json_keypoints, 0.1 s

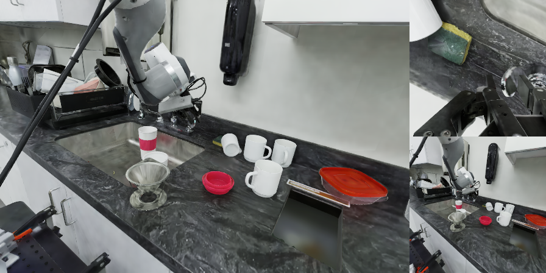R 736 8 104, 56 -17 -81, -24 90 -36, 30. Camera 29 -464 378, 80 47 -38, 53 -84 9
{"arm": {"points": [669.1, 28.3, 201.1, 742.5, -14.4, 112.8, 730.4, 30.4, 95.0]}}

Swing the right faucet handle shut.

{"arm": {"points": [687.8, 20.9, 196.3, 762.7, -17.8, 107.3, 749.5, 27.1, 90.6]}}
